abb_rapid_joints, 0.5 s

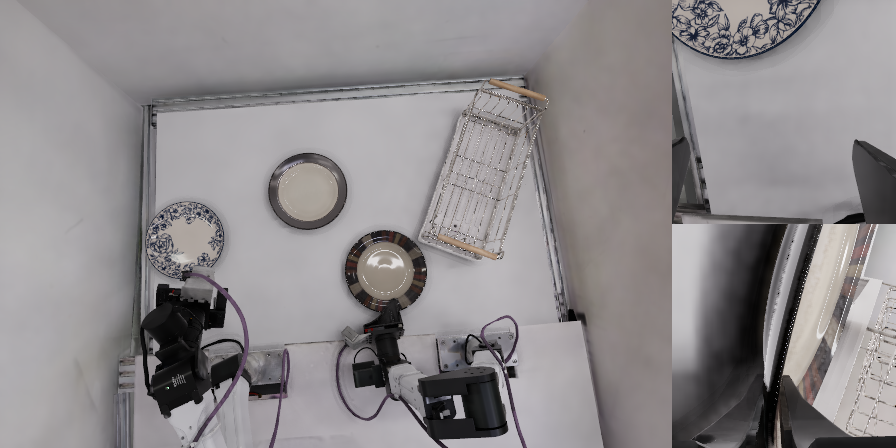R joints 94 115 37 -13 65 0, 139 -93 19, 90 5 -43, 42 5 90, 7. L joints 19 39 40 -48 4 33, 190 385 181, 64 17 -75, -13 -94 -32, 86. Camera 194 55 1031, 17 -1 -98, -7 -100 0
T_ROB_R: MoveAbsJ [94.0,115.4,36.8,-12.6,65.3,0.5], vmax, fine, tool0;
T_ROB_R: g_MoveTo 6.6;
T_ROB_L: MoveAbsJ [19.4,39.1,40.2,-47.8,3.9,33.3], vmax, fine, tool0;
T_ROB_L: g_MoveTo 86.4;

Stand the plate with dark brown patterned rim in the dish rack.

T_ROB_R: MoveAbsJ [93.6,110.4,43.5,-22.9,64.3,-0.1], vmax, fine, tool0;
T_ROB_R: g_MoveTo 0.0;
